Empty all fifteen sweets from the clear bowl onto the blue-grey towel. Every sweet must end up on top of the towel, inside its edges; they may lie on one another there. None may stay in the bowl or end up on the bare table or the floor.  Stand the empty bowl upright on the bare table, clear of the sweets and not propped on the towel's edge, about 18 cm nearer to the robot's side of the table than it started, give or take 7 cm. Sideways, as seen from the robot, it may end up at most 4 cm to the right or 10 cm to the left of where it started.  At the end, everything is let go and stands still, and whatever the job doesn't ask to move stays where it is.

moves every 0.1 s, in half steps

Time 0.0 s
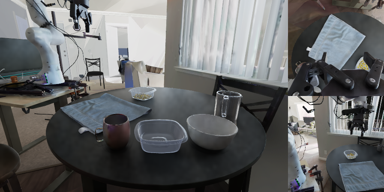C516 R417477459494600495520506598088e323393530

R518514519499496504500
R536528537496492507500
R553542552496488509500
R562550558493486511500
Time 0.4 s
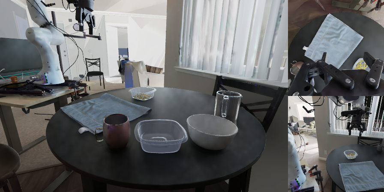C516 R422480465491599495515507599088e326393530

R560548549493488511500
R559548545491488512500
R560546541489488512500
R564544542489488512500
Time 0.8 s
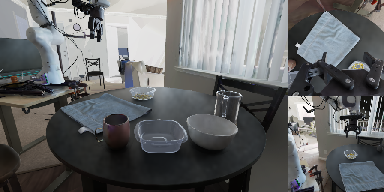C516 R430488475486599492507509599088e333393529

R568544543489486512500
R570544543489486512500
R570546541489486512500
R572548542489486512500
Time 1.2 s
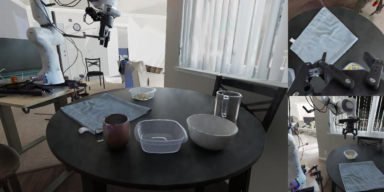C516 R437495482481597488499512599088e341394529

R572548542489486512500
R572548542489486514500
R572550542489484514500
R572550542489484514500
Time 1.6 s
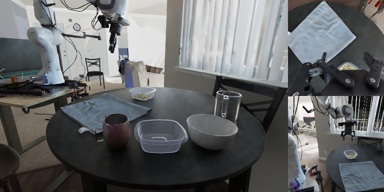C516 R447504492476595482487515598088e353398528

R570550541490484516500
R568550541490484518495
R566548542488484518495
R566548542487484520500
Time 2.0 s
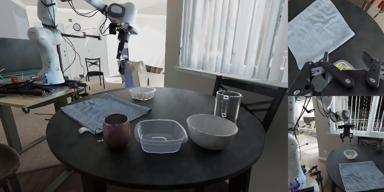C516 R456513500472593476476517596082e364403529

R566550542487482520495
R566552542487482520495
R564552540487482520500
R563554538487482520495
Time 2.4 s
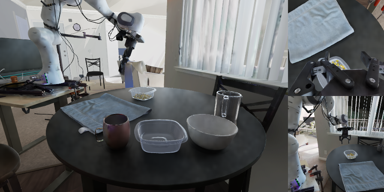C516 R463522508467589469464518592077e376411531

R563556538487480521495
R562554535487478521500
R562556535487476521495
R563558536488474524495
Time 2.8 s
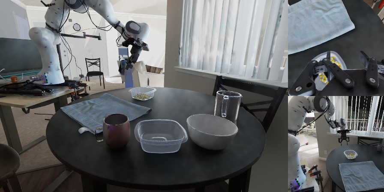C516 R470530514463585462455519587072e386420534

R559552530489474522500
R555554528489474522500
R550550522489476522500
R545542517489478520500
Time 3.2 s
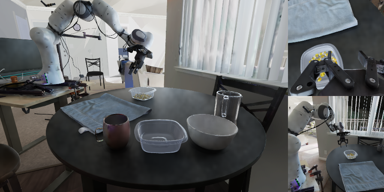C516 R476540520460579452441518578067e396434539

R540534512491480519500
R535526508492484515500
R530518503493486513500
R524512502493488511500
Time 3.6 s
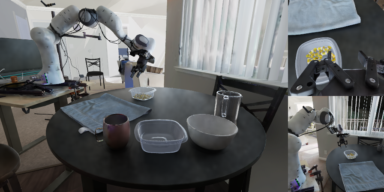C516 R479546523459575448434515574067e400443542

R521508499493488511500
R519506498493490511500
R516506500492490508500
R516506500492490508500
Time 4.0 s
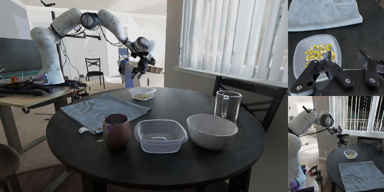C516 R481549524459573445430514570067e402449544

R515504497492490506500
R514498495494494507500
R510494492495496505500
R508490492495498503500
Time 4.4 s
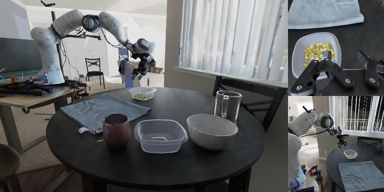C516 R482551525459572443428513568067e402452545

R508488492495498503500
R506486493495498503500
R506488493495498503500
R505490495
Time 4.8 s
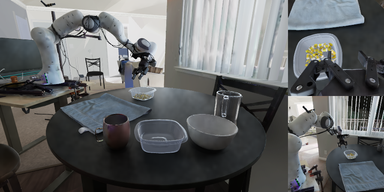C516 R482549524459571442428513568067e403453546

R505496497
hold
hold
hold
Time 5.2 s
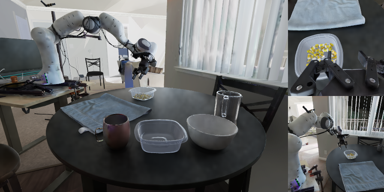C516 R483549524459570441427514567067e403454546

hold
hold
hold
R491524486500492500500
R485550470500484500500
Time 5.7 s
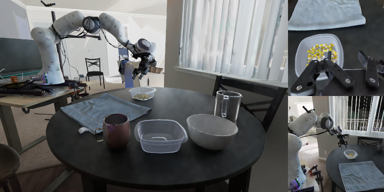C516 R483549523459569441427514567067e403454546

R483562467502480500500
R478576462502484499500
R474580461504488499500
R479568466505492497500
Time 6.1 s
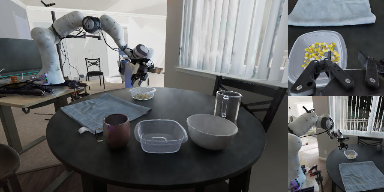C516 R481561517463568437421514560067e403455545

R484556473505494497500
R488544483505496495500
R492532490505498495500
R493526494503500495500
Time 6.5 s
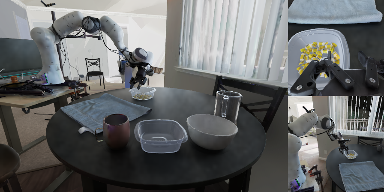C516 R479566514464568436420513559067e403455543

R495520497503500495500
R496518499503500495500
R498514501503500495460
R498512501503500495460
